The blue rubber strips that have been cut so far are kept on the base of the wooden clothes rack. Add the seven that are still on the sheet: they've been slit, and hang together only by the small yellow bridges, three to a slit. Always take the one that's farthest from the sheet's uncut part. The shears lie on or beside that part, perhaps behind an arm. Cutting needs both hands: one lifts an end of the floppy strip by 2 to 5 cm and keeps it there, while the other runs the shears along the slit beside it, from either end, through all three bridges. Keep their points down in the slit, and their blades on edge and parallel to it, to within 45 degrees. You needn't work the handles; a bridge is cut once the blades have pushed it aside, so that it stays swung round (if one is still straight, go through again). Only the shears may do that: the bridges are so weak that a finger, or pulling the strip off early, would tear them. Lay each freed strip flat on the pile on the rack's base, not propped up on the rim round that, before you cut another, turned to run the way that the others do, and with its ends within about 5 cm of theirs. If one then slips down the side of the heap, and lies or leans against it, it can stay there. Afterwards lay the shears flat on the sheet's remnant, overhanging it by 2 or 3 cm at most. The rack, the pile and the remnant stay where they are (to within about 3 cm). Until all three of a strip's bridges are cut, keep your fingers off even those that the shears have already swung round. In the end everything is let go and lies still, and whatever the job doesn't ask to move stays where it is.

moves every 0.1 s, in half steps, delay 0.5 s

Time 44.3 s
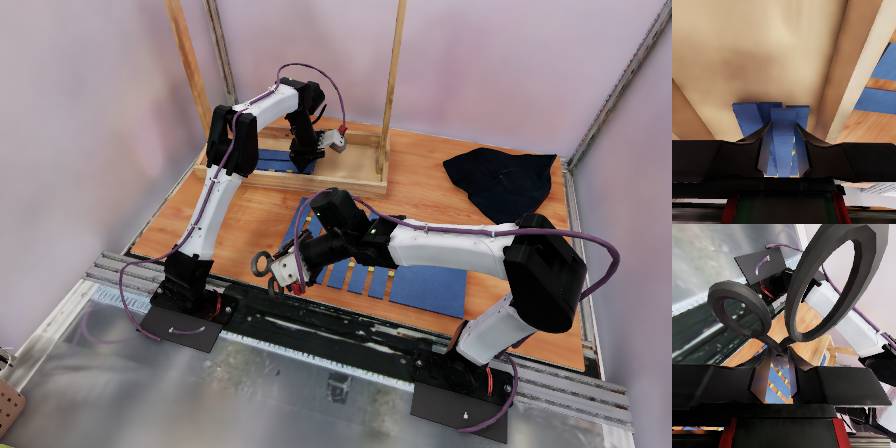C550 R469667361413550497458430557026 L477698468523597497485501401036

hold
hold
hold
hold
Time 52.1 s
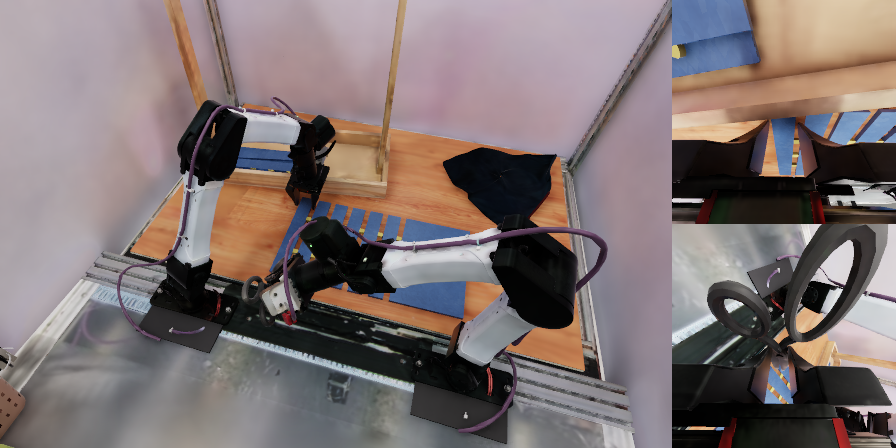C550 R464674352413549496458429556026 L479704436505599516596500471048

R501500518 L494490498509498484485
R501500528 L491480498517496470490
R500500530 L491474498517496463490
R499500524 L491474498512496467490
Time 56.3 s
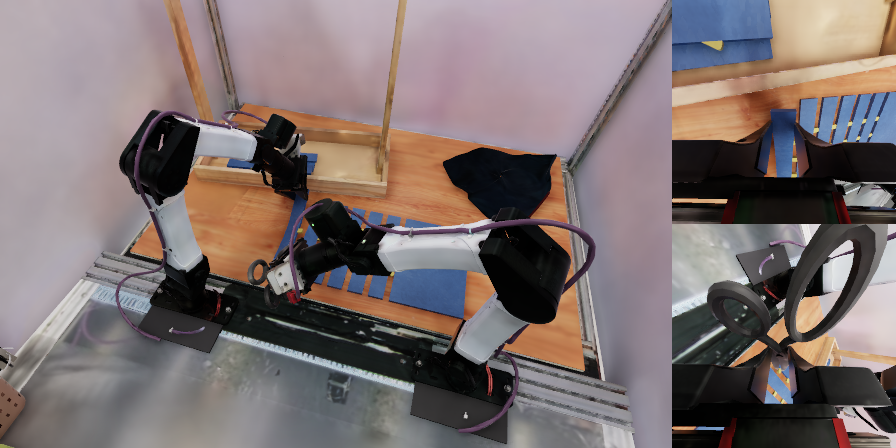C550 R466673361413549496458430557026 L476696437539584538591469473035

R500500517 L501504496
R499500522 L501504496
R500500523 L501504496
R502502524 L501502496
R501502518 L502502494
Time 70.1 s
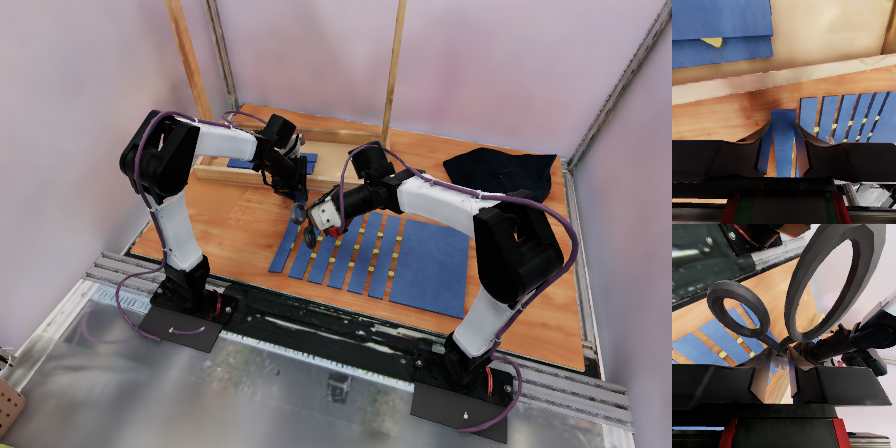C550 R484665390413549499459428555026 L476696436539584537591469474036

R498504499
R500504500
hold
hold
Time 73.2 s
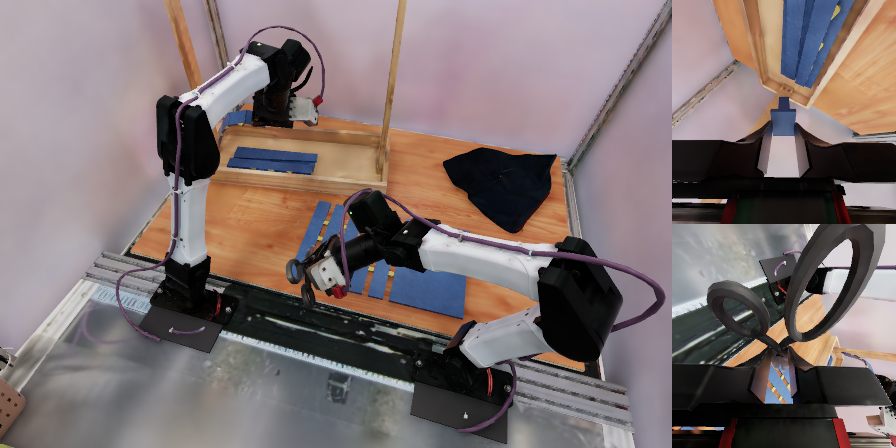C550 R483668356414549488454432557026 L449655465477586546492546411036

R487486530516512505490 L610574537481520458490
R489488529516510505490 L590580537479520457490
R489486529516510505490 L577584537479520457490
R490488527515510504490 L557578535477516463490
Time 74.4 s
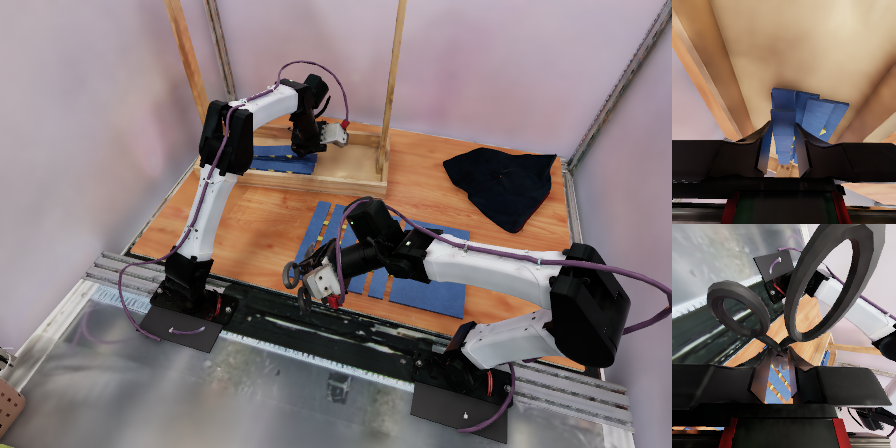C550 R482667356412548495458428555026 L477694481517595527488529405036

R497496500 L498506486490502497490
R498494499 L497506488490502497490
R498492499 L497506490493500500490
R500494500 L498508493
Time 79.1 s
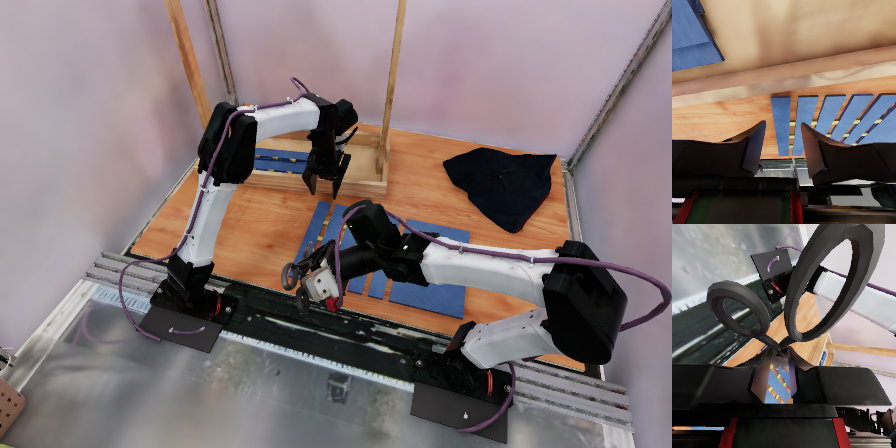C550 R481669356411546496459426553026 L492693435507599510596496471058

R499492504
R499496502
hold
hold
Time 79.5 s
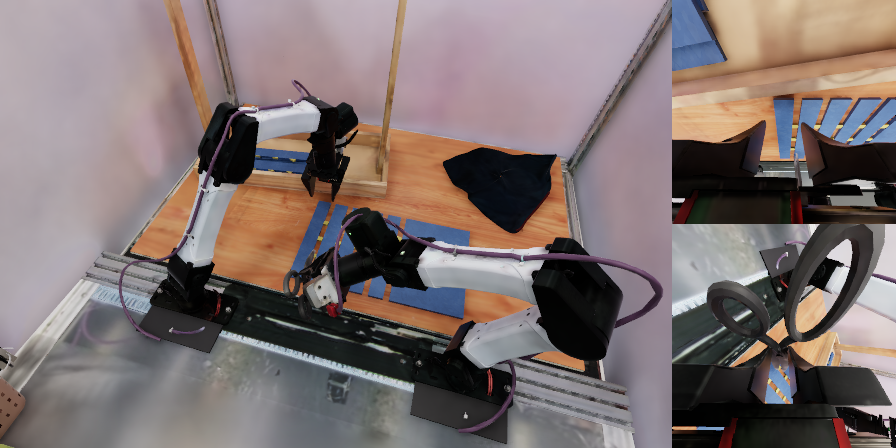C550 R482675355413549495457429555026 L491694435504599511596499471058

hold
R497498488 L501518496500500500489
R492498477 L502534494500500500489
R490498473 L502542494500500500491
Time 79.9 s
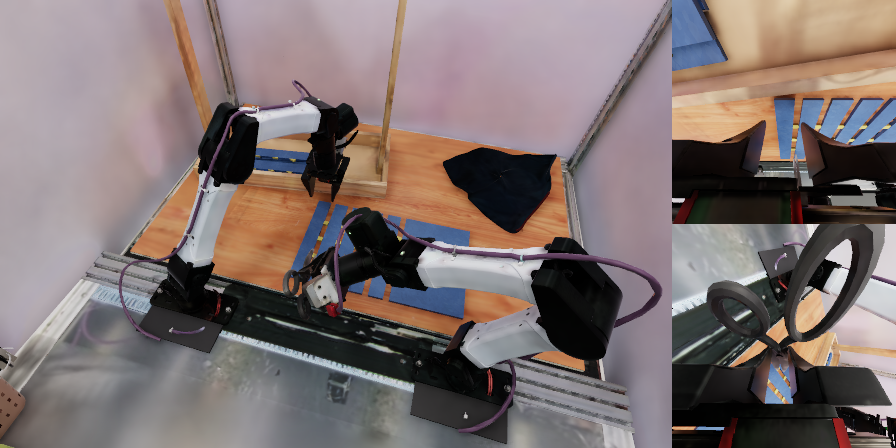C550 R481674356412548495458428555026 L491694435504599511596500471058

R489498472 L504536498
R491496478500506500490 L506526505
R495494486502510501490 L505520506
R494492491503510500490 L504518505
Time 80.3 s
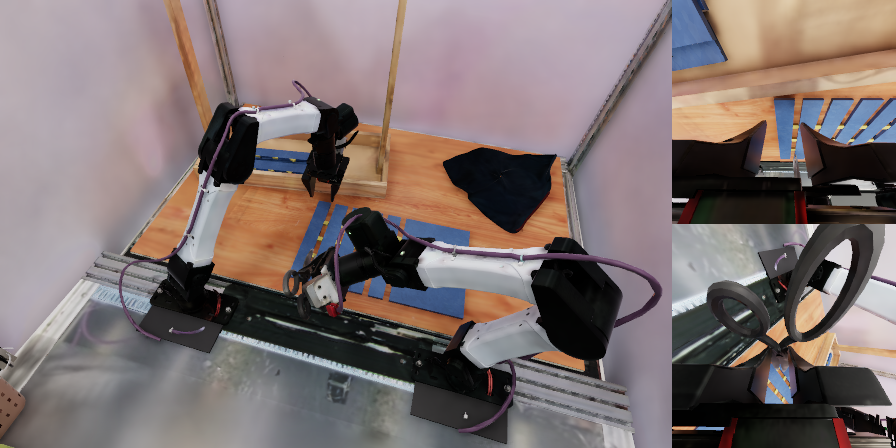C550 R481674355412547495458428554026 L491695435503599511596500471052

R498492496504510501490 L502516504
R498494499504510501490 L503518502
R499496502504510501490 L502522501
R499498502504510501490 L502524501
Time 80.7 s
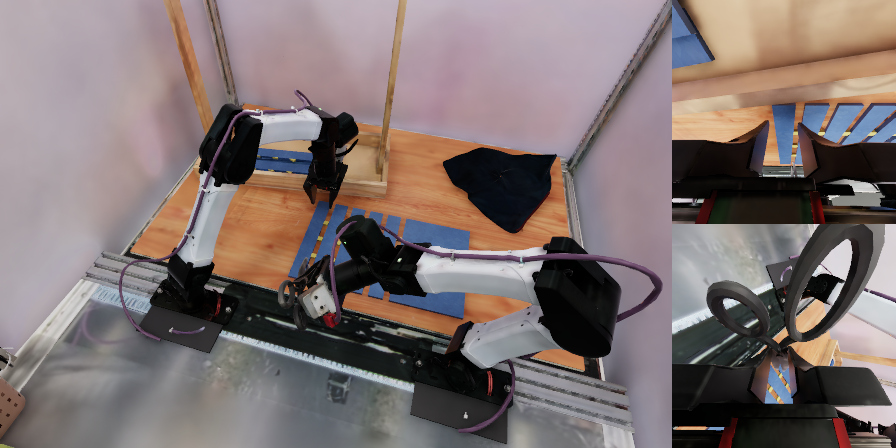C550 R479674350413548490455429554026 L491700433503599511596500471048

R500498503503510502490 L500522500
R501496506503510502490 L502514501
R501494508503510502490 L500508503
R500490510504508501490 L500506503
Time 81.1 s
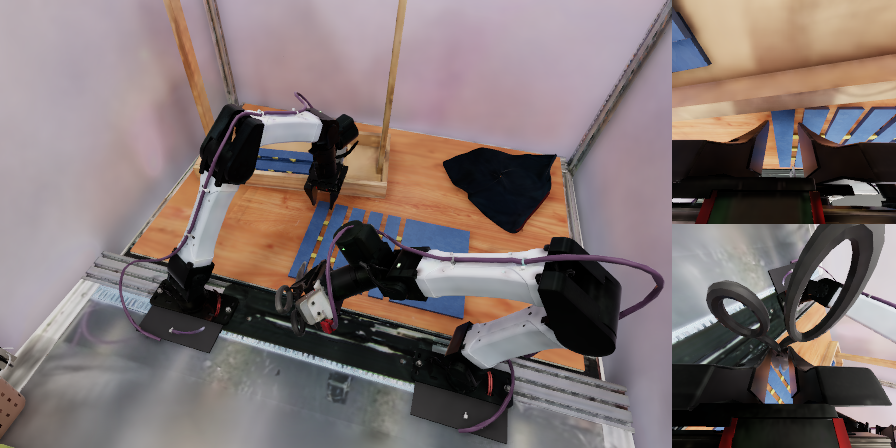C550 R478675347413548490455429554026 L492702434504599511596500471048

R500490510506508502490 L500506500
R500490510506508502490 L500506500
R500490507503508502490 L500504500
R500492507503506502490
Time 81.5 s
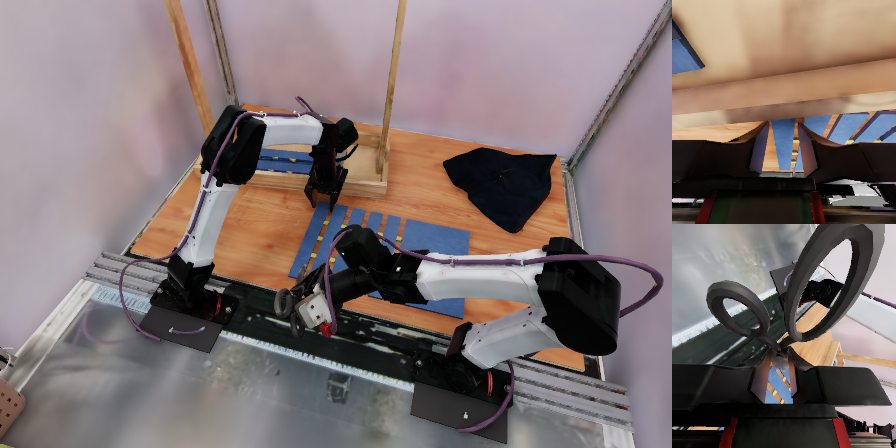C550 R478676346413548491455429555026 L491704434503599511596500471048

R499496504
hold
hold
R501504498
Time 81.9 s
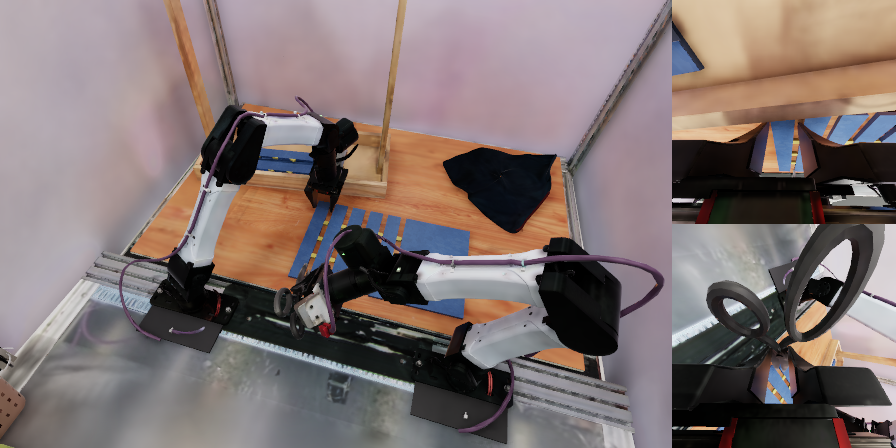C550 R478675347413548493456429555026 L492704434504599511596500471048

hold
L500502500500500500472
L500502500500500500472
L497502500500500500480
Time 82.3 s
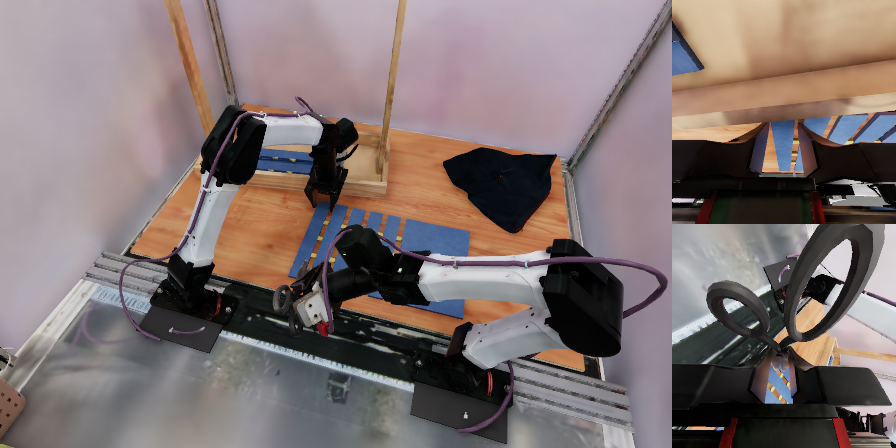C550 R478674348412547496458427555026 L492704434504599511596500471048

L498500499500500500485
R500500507 L496494499503498492485
R499500514 L493488500509496484485
R500500520 L490478500517496470490
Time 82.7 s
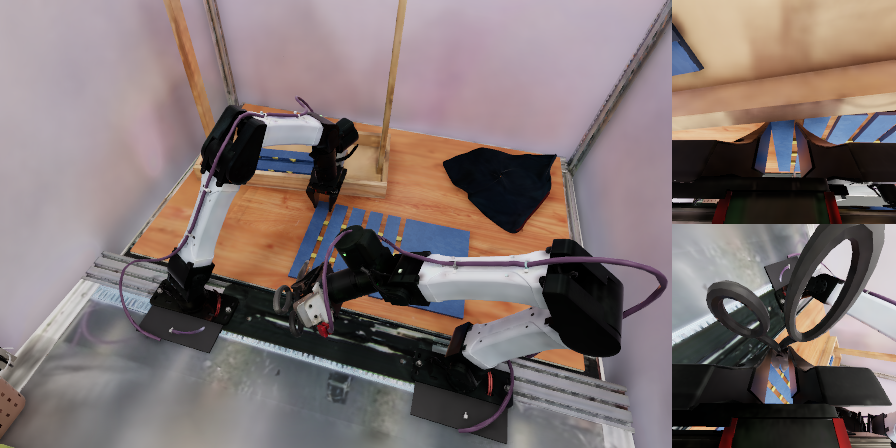C550 R478675347412548496458428555026 L492704434504599511596500471038

R499500522 L488472499519496464490
R496500519 L490474500513496470490
R494500515 L495470504511496468490
R492496511500494500490 L504466511514498468490
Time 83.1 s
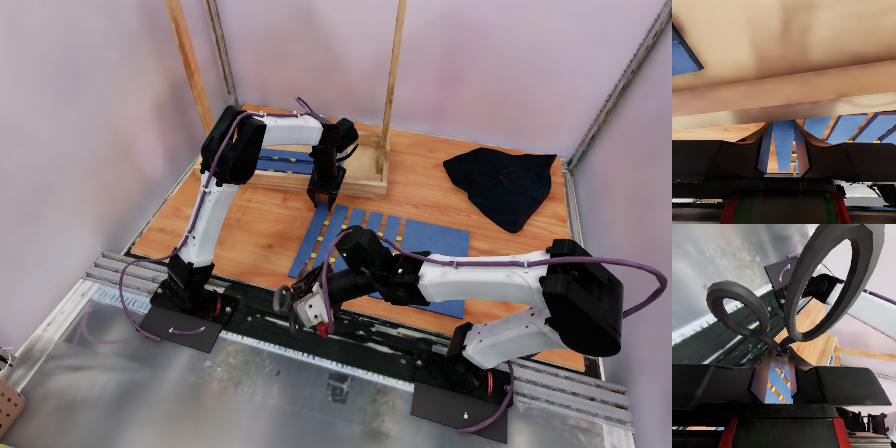C550 R478675347412548496458428555026 L492704434505599513596499471036

R490492513500492503490 L504462511516498465490
R491490516500494503490 L503462512515498469490
R490490513500494503490 L503458512515498469490
R488490509 L503456512515498469490
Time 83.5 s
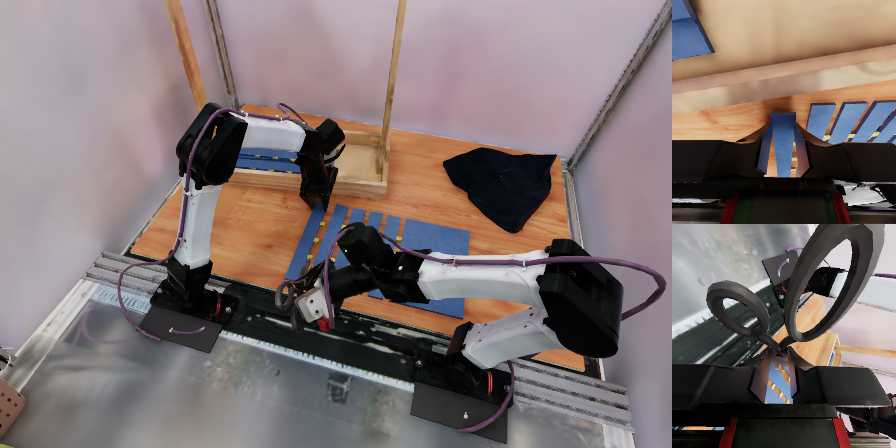C550 R479675350412548497459428556026 L489703432516597520596490473036

R488490506 L506456512516500472490
R488488506 L509458514512500477490
R489488504 L515458516510502483490
R489488504 L515460516509502484490
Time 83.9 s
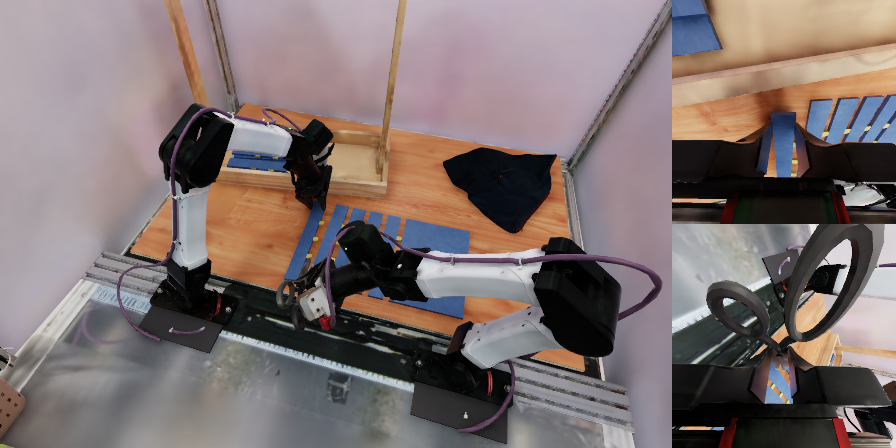C550 R479676351412548497458428556025 L488702432527593526594480474036

R493490502 L515460516508502486490
R497492500 L515460516508502486490
L514462515510502487490
R502502497 L512468514508502489490
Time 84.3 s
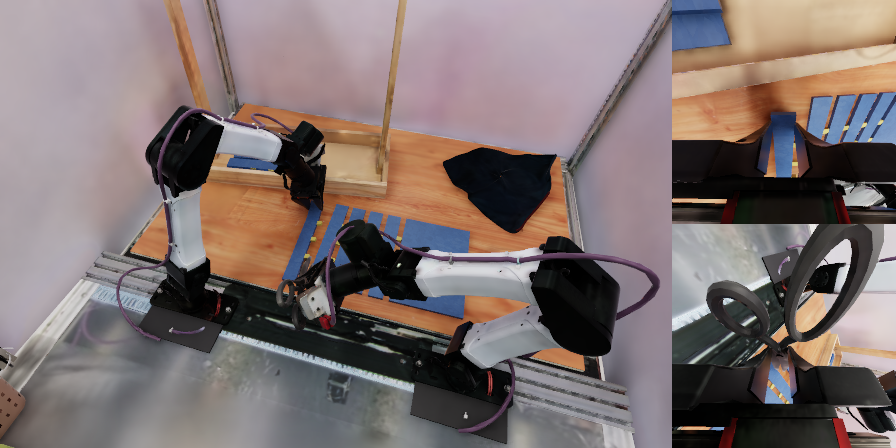C550 R479676352412548496458428555025 L487701432533590529593474475036

R504506498 L510480510508502493490
R504504498 L506494505
hold
L498506499
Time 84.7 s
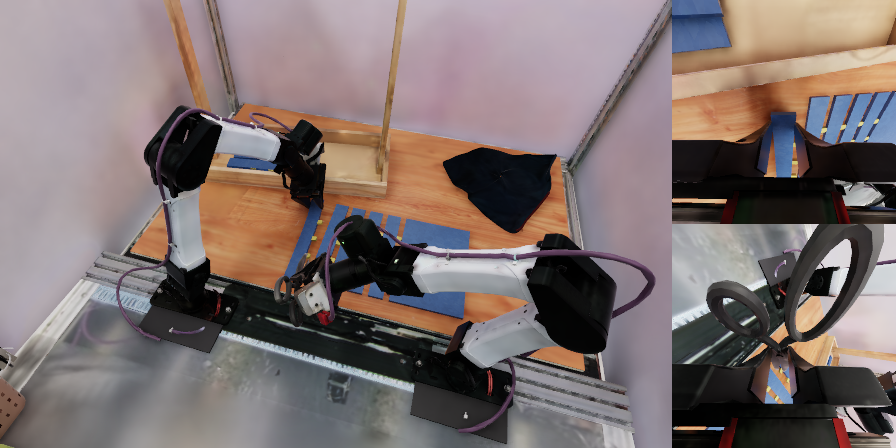C550 R477674352412546495458427554025 L487699432535589530593472475036

L498506499
L498504499
L498506499
L498506499
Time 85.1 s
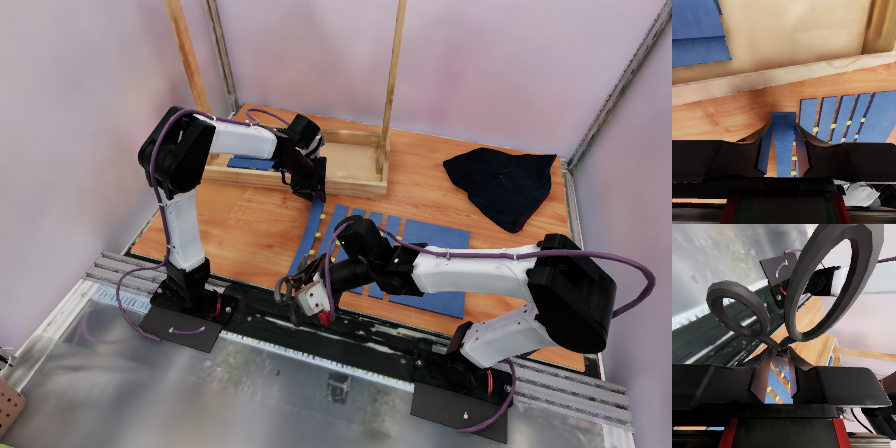C550 R478675352412547494458428555025 L489696434539586533591469473036

L498504499
L498504499
L498504499
L500504497
L500504497
L500504497
L500504497
L500504497
L500504497
L498504499
R502502514 L498504499
R504504525
R505504524
R499504514
R493504500498494499490
R490504493497492498490
R491504498497494498490
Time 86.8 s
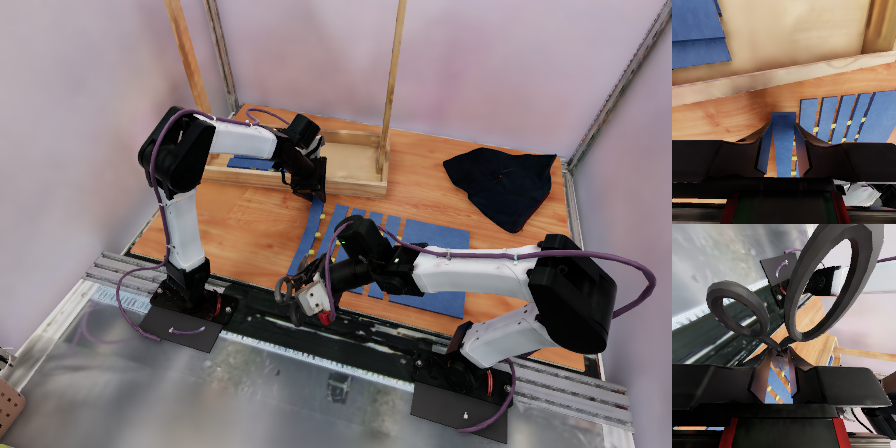C550 R478675353412547495458428555025 L489696434539586533591469473036

R492502507497494498490
R492500507496494499490
R495500504
R494498501
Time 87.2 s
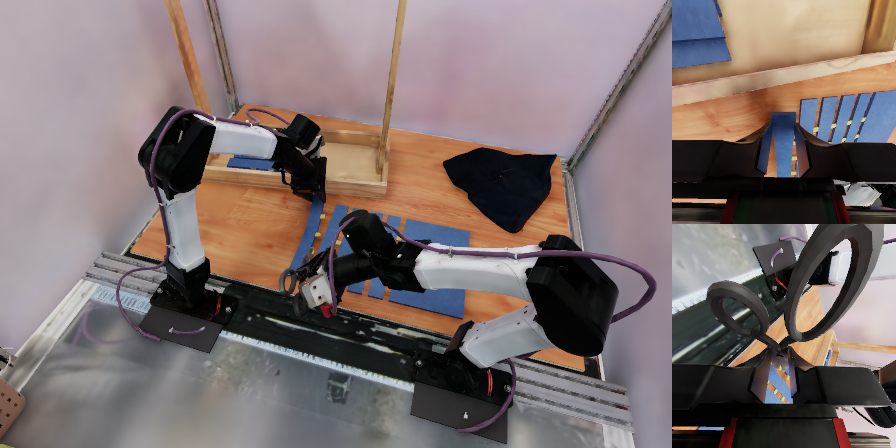C550 R480674357412547498460427555025 L489696434539586533591469473036

R494498498
R491496506
R489494512
R489494512
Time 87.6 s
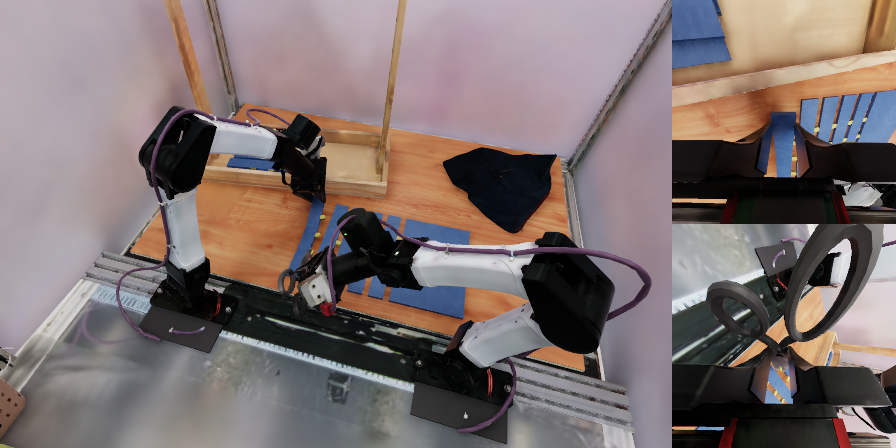C550 R479675357412548496458428555025 L489696434539586533591469472036

R492494507
R495492504
R493492502
R494492508
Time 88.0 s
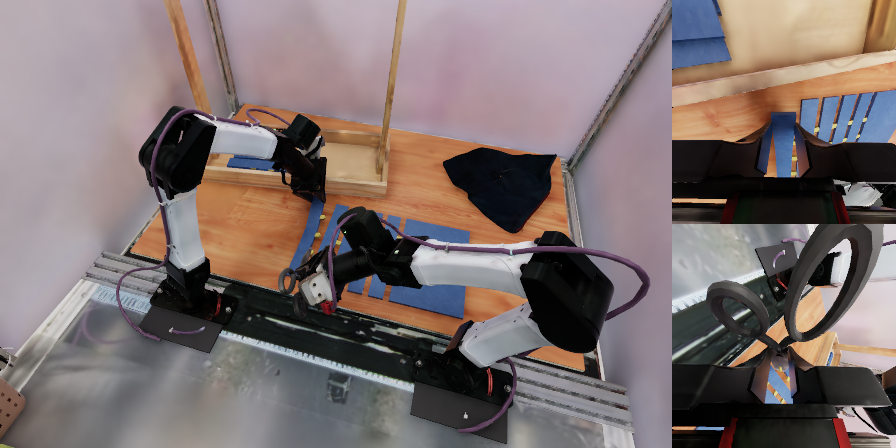C550 R479675357412548495458428556025 L489696434539586533591469472036

R493492512
R492492517
R493492520
R493492520
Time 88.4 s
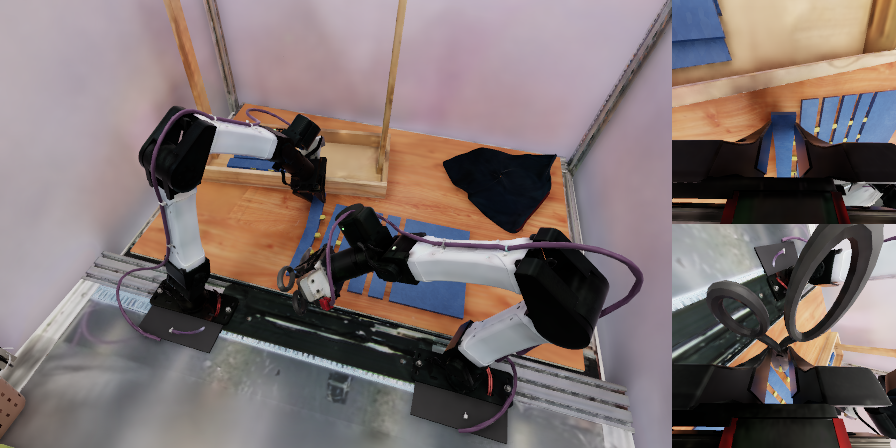C550 R479675358413549495457429556025 L488696434539586533591469472036

R496492519
R495492514
R495492506
R493492502
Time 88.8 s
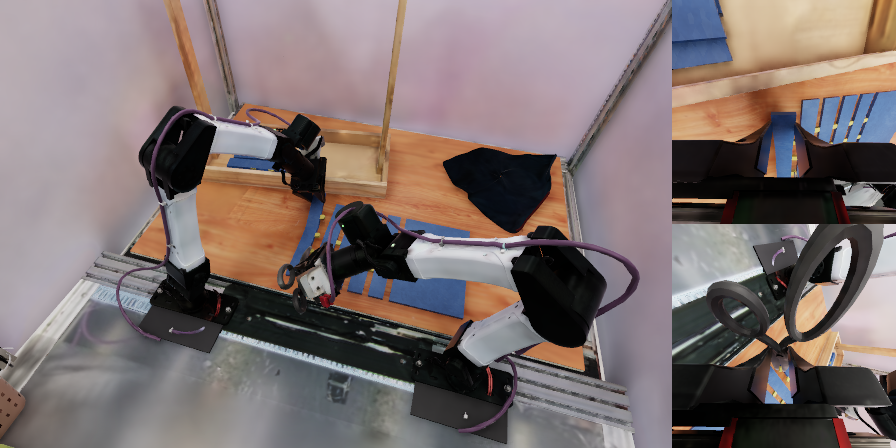C550 R479675360413549494457430557025 L488696434539586533591470472036

R494494501
R500494507
R504496511
R506496515
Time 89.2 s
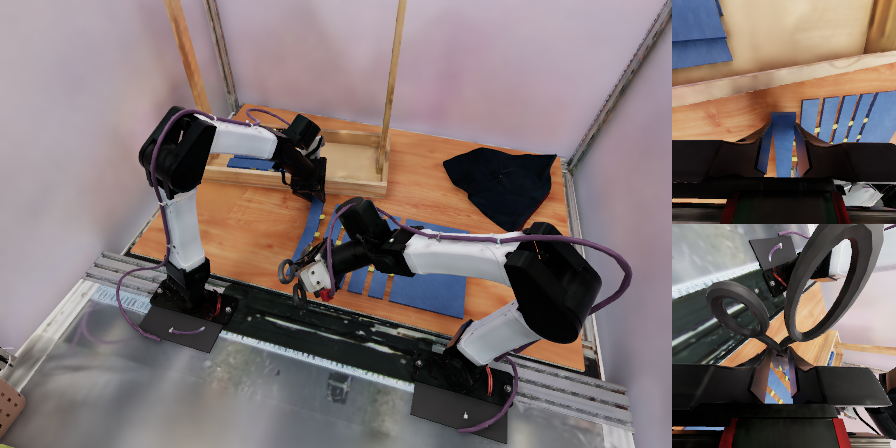C550 R479675362413548495457429557025 L488696434539586533591470472036

R508498516
R509502512
R511508508
R512512501
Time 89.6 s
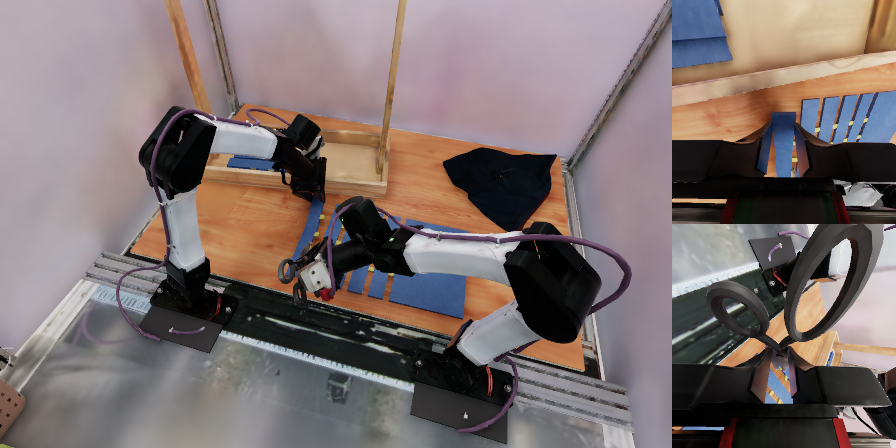C550 R479675363413548494457429556025 L488696434538586533591470473036

R508512496495498496490
R504512491494498495490
R503512490492498497490
R503512490492498497490
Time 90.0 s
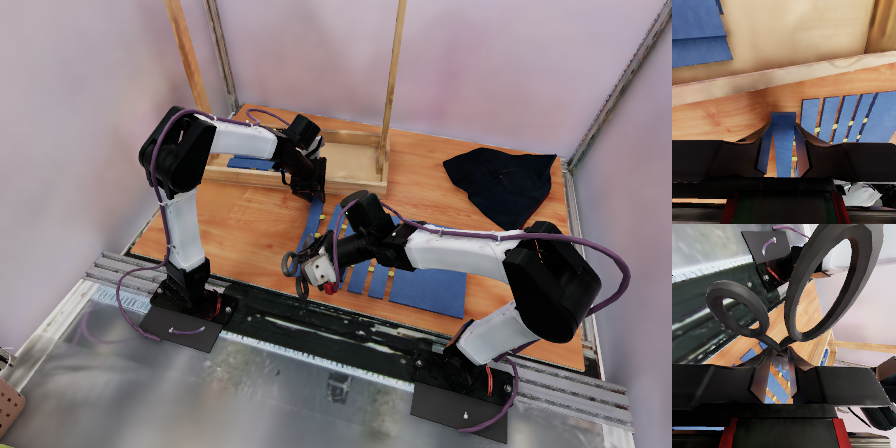C550 R480673366412547496459426554025 L488696434538586533591470473036

R504512491492498497490
R503512490492498497490
R503510492494500498490
R502506494
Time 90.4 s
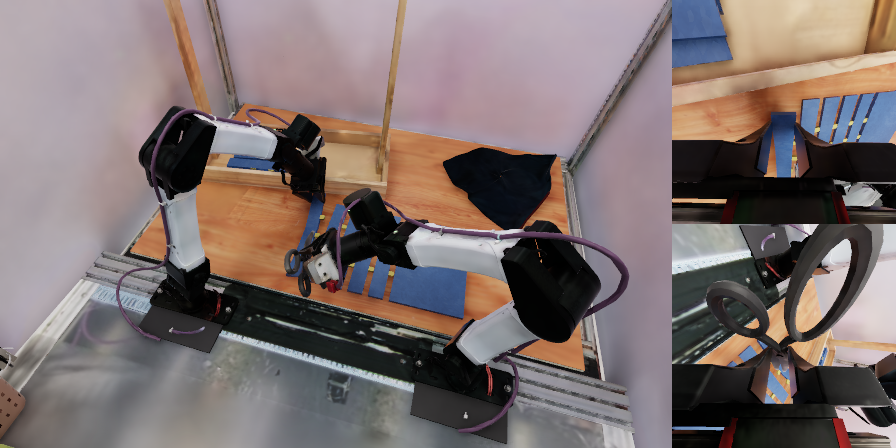C550 R481673368412547497459426553025 L488696434538586533591470473036

R502504497
R501504498
R501506506
R502506514
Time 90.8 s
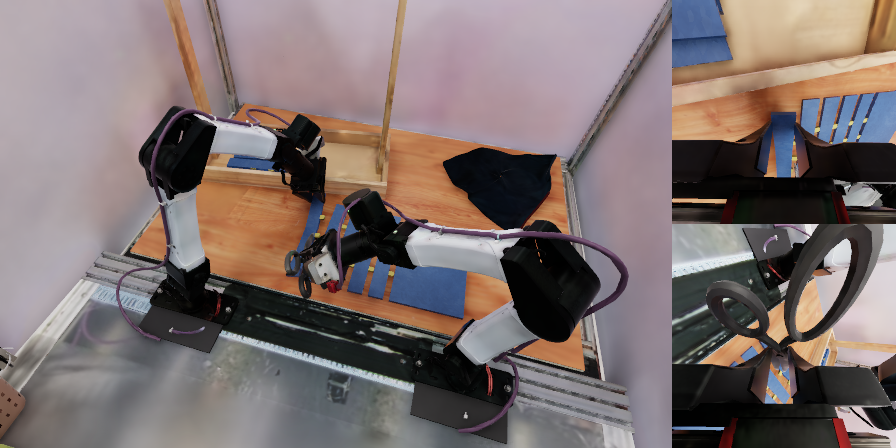C550 R481674367412547495458427554025 L488696434538586533591470473036

R500506513
R502502511
R498494506
R496490505
R497488510
R500486517
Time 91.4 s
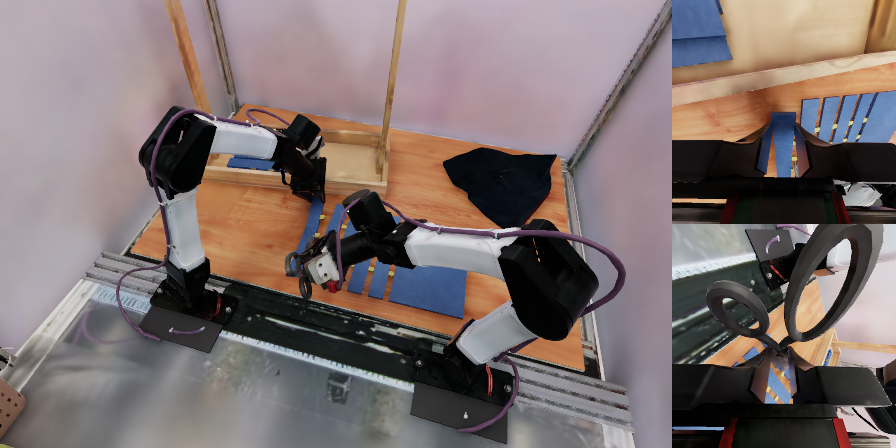C550 R481675367412548494457429555025 L488696434538586533591470473036

R500486517
R499492512
R499498504
hold
R498498506
